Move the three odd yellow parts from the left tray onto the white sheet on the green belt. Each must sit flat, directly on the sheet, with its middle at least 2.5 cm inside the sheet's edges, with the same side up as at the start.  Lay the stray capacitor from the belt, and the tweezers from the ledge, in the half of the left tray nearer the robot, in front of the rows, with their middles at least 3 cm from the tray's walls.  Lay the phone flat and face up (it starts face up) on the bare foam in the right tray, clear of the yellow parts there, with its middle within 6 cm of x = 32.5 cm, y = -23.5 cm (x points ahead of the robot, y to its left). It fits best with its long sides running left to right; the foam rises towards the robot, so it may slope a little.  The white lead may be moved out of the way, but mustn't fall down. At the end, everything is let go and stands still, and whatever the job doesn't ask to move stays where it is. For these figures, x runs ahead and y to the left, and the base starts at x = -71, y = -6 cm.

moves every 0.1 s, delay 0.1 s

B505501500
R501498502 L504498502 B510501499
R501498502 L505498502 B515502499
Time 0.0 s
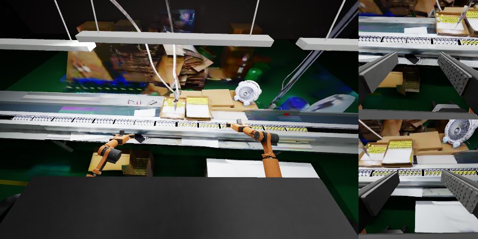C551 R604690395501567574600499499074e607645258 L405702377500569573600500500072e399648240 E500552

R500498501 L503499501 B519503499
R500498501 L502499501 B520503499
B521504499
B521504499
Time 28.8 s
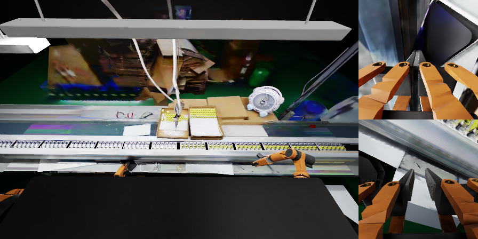C552 R637729324499599517590493543021e622646234 L388772339500558582500582442000e393647264 E500552

L501504500
R500498500 L500504500
L500504500
L500504500
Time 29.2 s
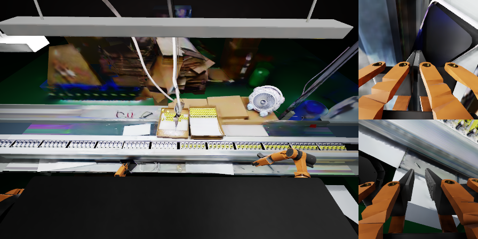C552 R640725325499599517591493542021e624642235 L391768343501557582499582443000e395644267 E500552

L500500500
L500500500
R499498500
hold
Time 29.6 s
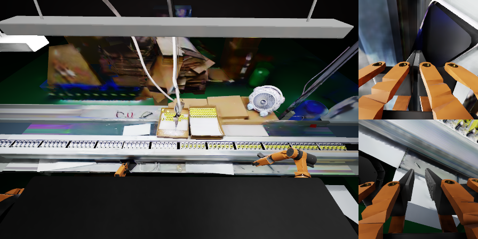C552 R640724325499599517591493542021e624642235 L391768343501557582499582443000e395644267 E500552

L500503496
L500504492
L500504490
L500505488
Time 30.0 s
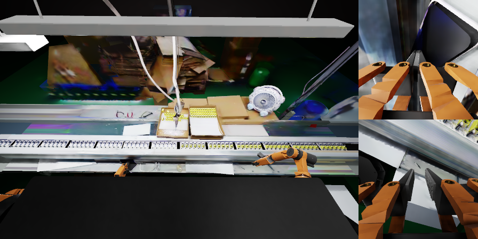C552 R640724325499599517591493542021e624642235 L391768341501556583500583444000e395644266 E500552

L499504487
L499503487
L500503486
L500503486
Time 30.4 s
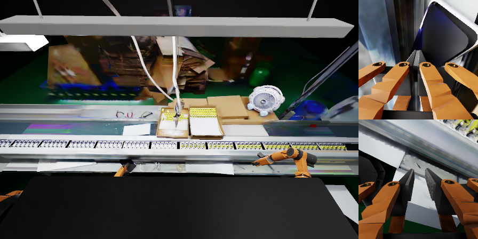C552 R640724325499599517591493542021e624642235 L390768338501555583500583445000e393645263 E500552

L500503486e468501477
L500503486e465501474
L497503485e480501480
L500503488e489502487
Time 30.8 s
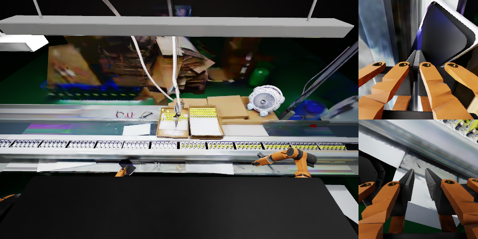C552 R640724325499599517591493542021e624642235 L390768333501556583500583444000e386645257 E500552

L500503490
L499503493
L499503493
L500503493
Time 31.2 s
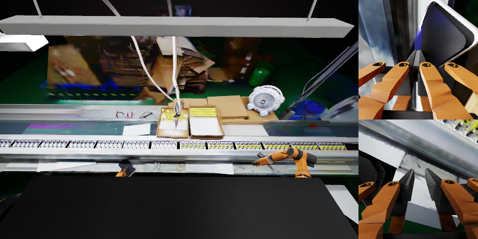C552 R640724325499599517591493542021e624642235 L390768331501556583500583444000e384645254 E500552

L500503492
L500503492
L499503493
L499503496
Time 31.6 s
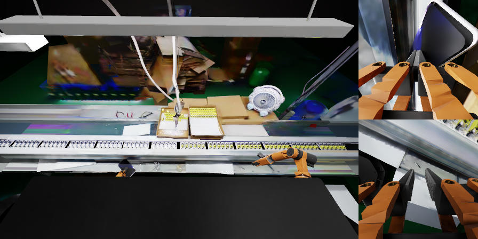C552 R640724325499599517591493542021e624642235 L390768329501555583500583445000e384645252 E500552

L500503497
L500503497e497501496
L499503497
L499502498
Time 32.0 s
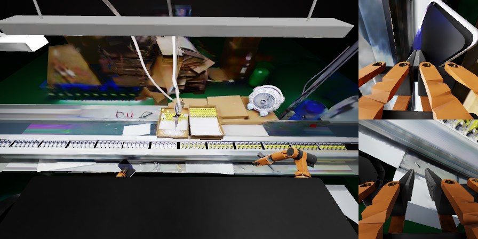C552 R640724325499599517591493542021e624642235 L390768329501555583500583445000e384645251 E500552

L500503498
L499503497
L500503497
L500503497
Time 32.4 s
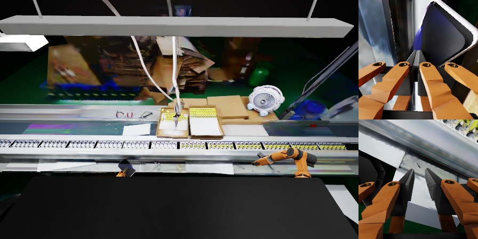C552 R640724325499599517591493542021e624642236 L390768329501555583500583445000e382645250 E500552

R500504501499497500500 L499499497
R500508502499494500500 L500495496
R500510503499493499500 L499494494
R500510502499493499500 L499493496
R500509502499492499500 L498493496501500499500
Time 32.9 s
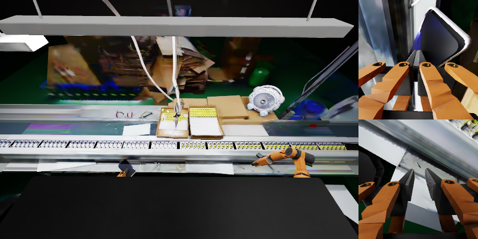C552 R640727325498599515586494550021e625642237 L392766326501557582499582443000e377644244 E500552

R500509502498493499500 L499494495501501499500
R499510503498493500500 L500494495502503500500
R499509503499492500500 L500494494503503500500
R500509503499493499500 L501497493504505499500
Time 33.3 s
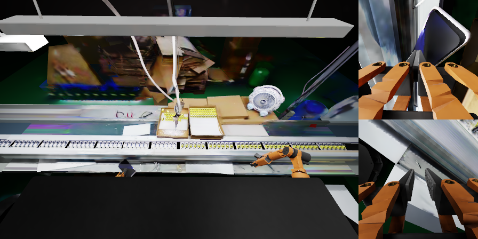C552 R639732326497599512579494561021e626642241 L391763323505554584498584446000e376644244 E500552

R500510502498493499500 L502498492505507498500
R499509502498492499500 L502499492506508499500
R500509503499492499500 L503498493506508498500
R500510503499493500500 L507497495506509498500
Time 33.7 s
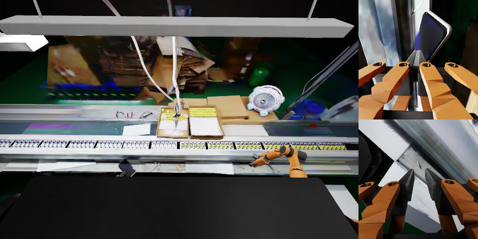C552 R639735327498599510572494569021e627643243 L392762320515548587495588453000e379646247 E500552

R500511502499493500500 L502500492506508499500
R500511502499493499500 L501501490506507499500
R500510502498493499500 L501501490506507498500e483518490
R500510502498492499500 L501501490506508498500e483518490
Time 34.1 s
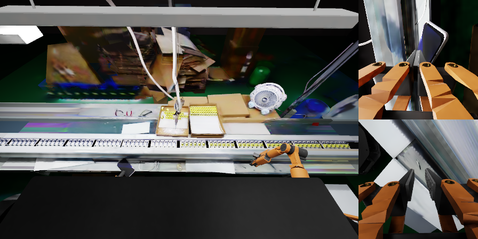C552 R638733325497600508565496576021e627643243 L392756315526539588492592461000e374647244 E500552

R500511502499492499500 L500501490506508498500
R500511502499493499500 L501501490506507498500
R500511502498493499500 L501501490506507498500
R499511502498492500500 L501501490505508498500
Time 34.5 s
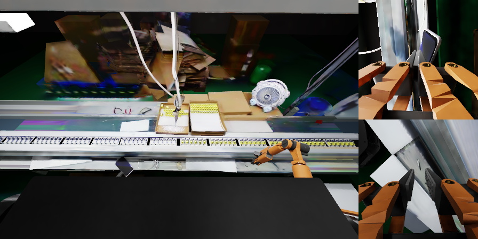C552 R635731330498600505556497583021e627645249 L389749315536530588491595471000e366647246 E500552

R500511502499492500500 L501501491505508498500
R500512502499493499500 L501502492506507499540
R500512502499493499500 L501502492506506499540
R500514502499493499500 L501503493505506498540
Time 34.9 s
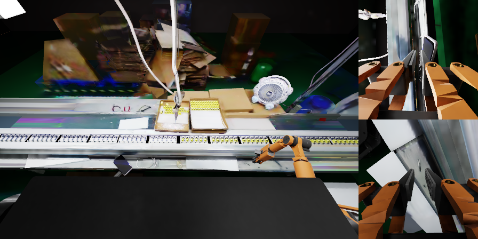C552 R639723329498600503546498589021e633641250 L393736310546522586491598480027e366643243 E500552

R500516501499493499500 L501503493504506498540
R500519501499494500500 L500505496503505499530
R500517501499496500500 L500506498502503500519
R500514501499497499500 L500506499502502500507e519518514
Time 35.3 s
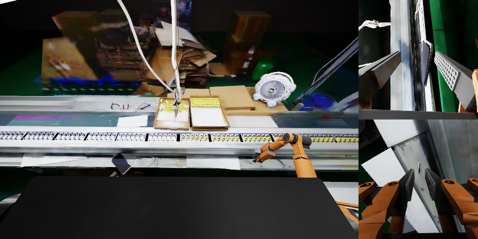C552 R639722329499600501539499592021e634639251 L393731308553519583490598484068e365641246 E500552

R500508500 L503502501e511511508
R500507500500498500500 L501503501
R500507500500497500500 L500502500501501499500
R500507500 L500502500
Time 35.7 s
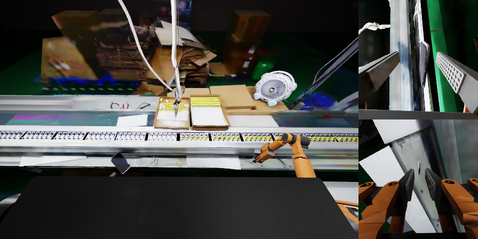C552 R636726326499600501535499594021e631642249 L391733305554516583491599487068e366646245 E500552

R500508500499498500500 L500504500
R500506501 L501502500
R500506501 L500502500501501500500
R500506500500498500500 L500503500
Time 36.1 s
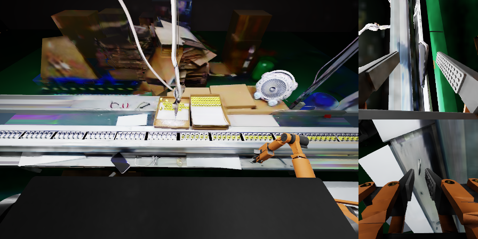C552 R638724330499600500533500594021e633640252 L393729304554516583492599487068e368643245 E500552

R500505500 L500503500
hold
hold
hold
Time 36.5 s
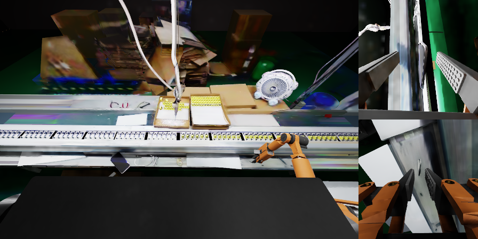C552 R638724329499600500531500595021e633639253 L393729304554516583491599487068e368643246 E500552

hold
R499502500 L501500502
R499505500 L503501504
R499506500499501500500 L503501505
R499504500 L502501503
R499504501 L503501503
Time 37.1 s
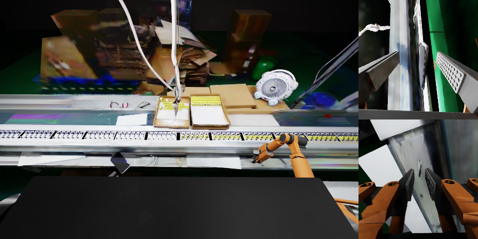C552 R638726330499600499532501595021e632639253 L394729306554515583491599487068e369643247 E500552

R499505501 L503501504
R499506501500501499500 L503501505
R499504500 L503500503
R499504500 L503500503
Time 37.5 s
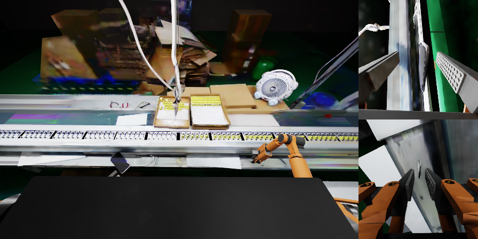C552 R637727330500600499532501595021e632640254 L394729307554515583491599487068e369643247 E500552

R499506501 L503501504
R499506500500501500500 L503501505
R499504500 L503501503
R500504500 L503501503
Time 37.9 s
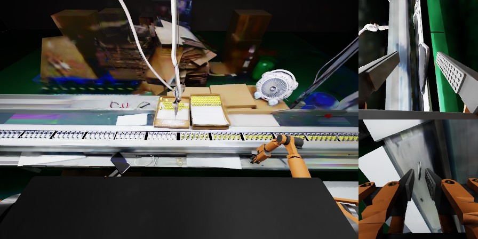C552 R637729330500600500533500594021e631640254 L396729309554515583492599487068e370643248 E500552

R500506500 L503500504500501500500
R500506500 L503500504e507502507
R500504500 L502501503e509503506
R499503500 L505501504
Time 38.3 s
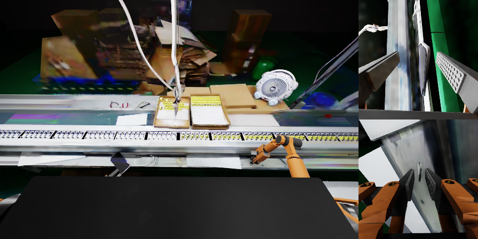C552 R637731330500600499534501594021e630640254 L397729310555515582491599488068e370643249 E500552

R500503500 L504501504
R500503500 L503501505
R500502500 L502500503
R500502500 L503500503
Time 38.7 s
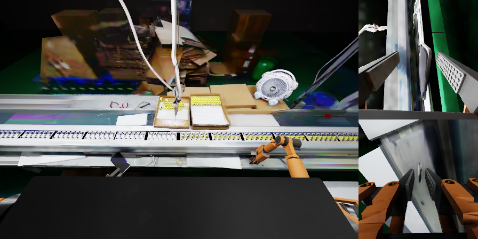C552 R637732330500600499534501594021e630640254 L398729312555515582491599488068e372644251 E500552

L503501504
R500502500 L504501505501500499500
L503501504
R500502500 L501501502
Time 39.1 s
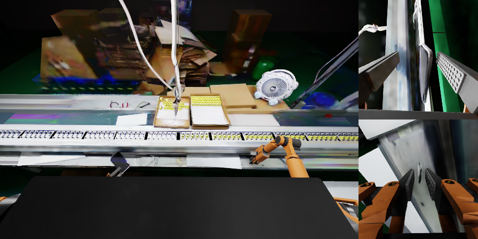C551 R637726331500600500534500594021e629633255 L399722316556514582492599489068e372637255 E500552

R500502500
R500502500
R500502500
R500502500
R500503500
R500503500
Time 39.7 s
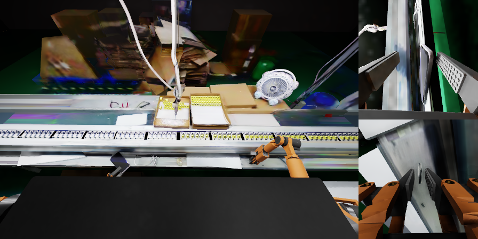C551 R637726331500600499535501594021e629633255 L399722316556514582492599489068e372637255 E500552

R500502500
R500502500
R500502500
R501502500
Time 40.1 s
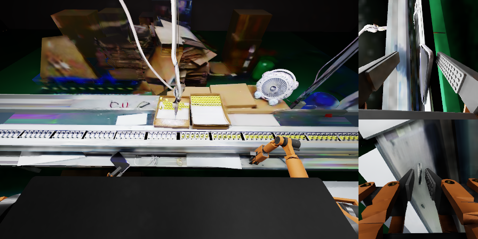C551 R637726331500600499535501594021e629633255 L399722316556514582492599489068e372637255 E500552

R500500500
R500500500
hold
hold
R500501500500500500495 L500500500500500500460
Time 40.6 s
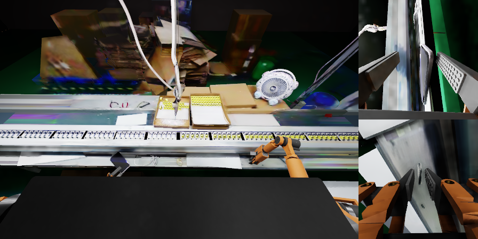C551 R637726331500600499534501594021e629633255 L399722316556514582492599489068e372637255 E500552

R500501500500500500495 L500500500500500500460
R500500500500500500495 L500500500500500500460
R500500500500500500495 L500500500500500500460
R500500500500500500495 L500500500500500500478
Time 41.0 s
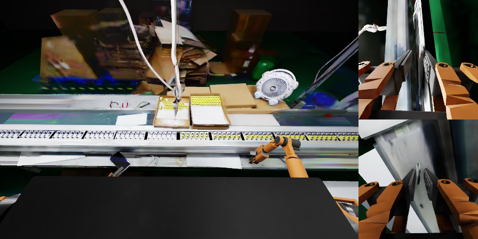C551 R637726331500600500534500594014e629633255 L399722316556514582493599487007e373637255 E500552

R500500500500500500495 L500500500501500501494
R500501500500500500495 L500500500500500500494
R500501500500500500495 L500500500500500500494
R500500500500500500495
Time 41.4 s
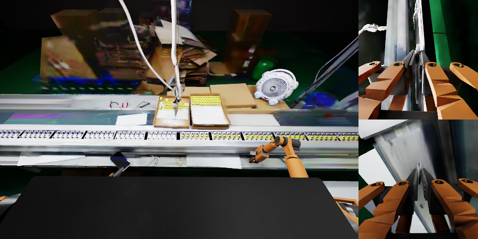C551 R637726331500600500534500594007e629633255 L399722316556514582492599488007e373637255 E500552

R500500500500500500495
R500500500500500500495
R500501500500500500508
hold
hold
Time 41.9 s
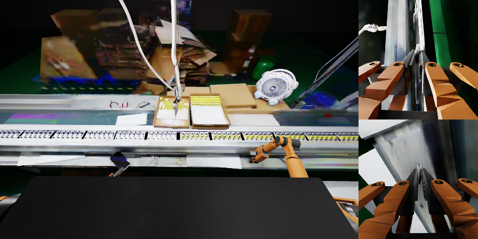C551 R637726331500600500534500594007e629633255 L399722316556514582492599488007e373637255 E500552

hold
L500501498e497500497
L500502494e491499490
L500503490499499500494e485498482
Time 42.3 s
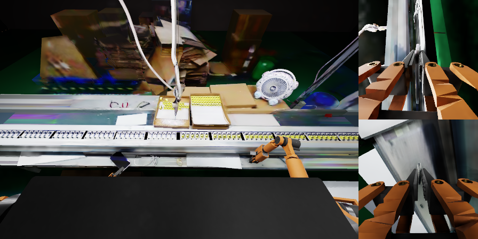C551 R637726331500600500534500594007e629633255 L400722316556513582493599489007e371636253 E500552

L499503486e479495475
L501499484e475493471
L502495483e475490471
L503492485e478490472
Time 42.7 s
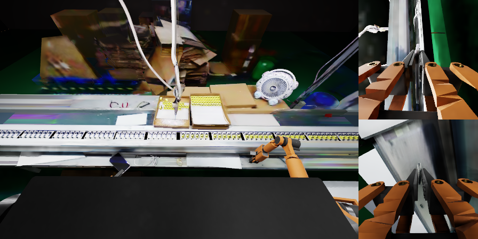C551 R637726331500600500534500594007e629633255 L401720310555514582493599488007e360633241 E500552

L503490488e481490475
L503490491500501500494e486491481
L502493494e492495489
L501498497e498499496
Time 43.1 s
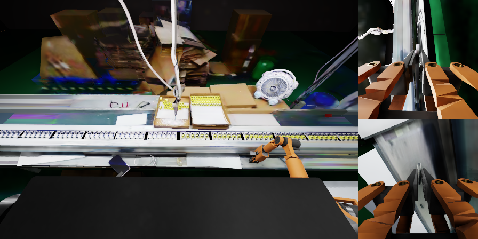C551 R637726331500600500534500594007e629633255 L402717307556514582492599488007e355629235 E500552

hold
hold
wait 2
R500491500 L502495500
R499481500 L504490500
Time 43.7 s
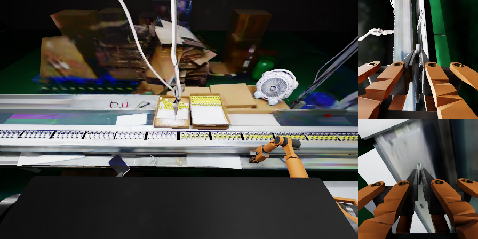C551 R636724331500600499534501594007e629633254 L403715307556514582492599488007e352627233 E500552

R493479500 L504488499
R489481499501501501500 L504488499e485490507
R479479498501502503500 L511484499e483488508
R472477497501502503500 L517480500
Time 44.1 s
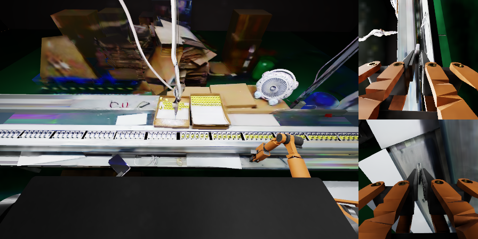C551 R630715330498600500536500593007e629634253 L407709307556514582492599488007e346623232 E500552

R469475497502502503500 L525478499
R468475496502502503500 L530479499
R467474496502502503500 L534477499
R468474497502502503500 L534478499
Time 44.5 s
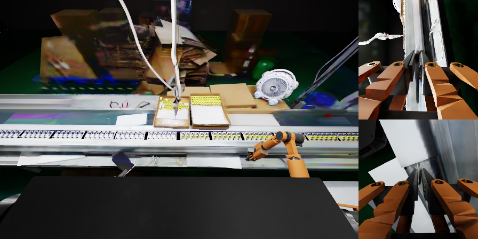C551 R618705329494600503539499592007e626635251 L418700307556514582492599489007e342619230 E500552

R467474497502502504500 L535477499
R466474497502502504500 L535477499
R467474499502503503500 L535477499
R467473502502503503500 L535478499e507503481
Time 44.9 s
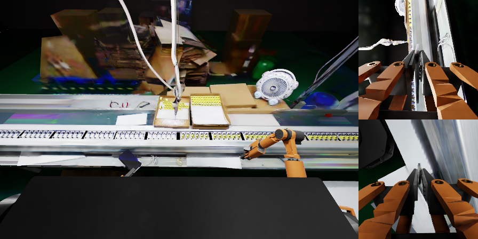C552 R604694327489599506542499591007e621637251 L433690306556514582491599489007e342619226 E500552

R467473506502502504500 L535477500e510505479
R469473510502502504500 L536477500
R469472516503502504500 L538476506
R470474520503503503500 L537477511498499501494
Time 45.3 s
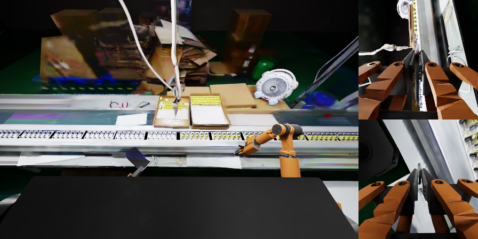C552 R591683332484598510546499589007e615638257 L449681307556514582491599488007e346621219 E500552

R474477519502503503500 L533479515497498501494
R479480517502501503500 L528483516496498500494
R482482515501501503500 L526484517497498501494
R489490509 L516490510
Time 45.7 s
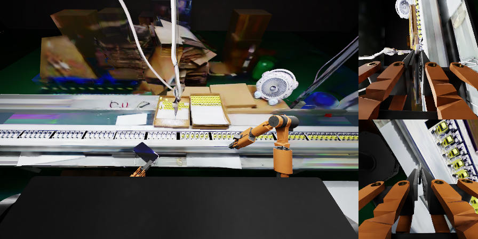C552 R581673339480597513549498587007e609637266 L462673314553519582488598484007e355626213 E500552

R489489510501501501500 L516490510498499500494
R485485513502502502500 L522487515497499501494
R481482516502502502500 L527483518496498500494
R488490510 L516489511
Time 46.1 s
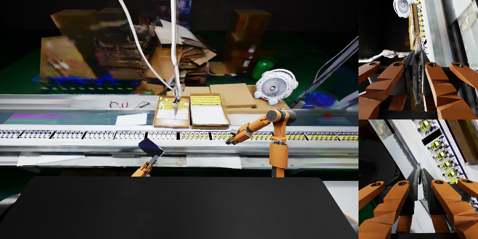C552 R576668344478596515551498586007e605635272 L470668320552523582486597481007e368630204 E500552

R488489510501501502500 L516489511498498499494
R484485513501502503500 L522487515498499501494
R481482515502502502500 L525485516496498499494
R481482516502501502500 L527483518495497498494e507518536
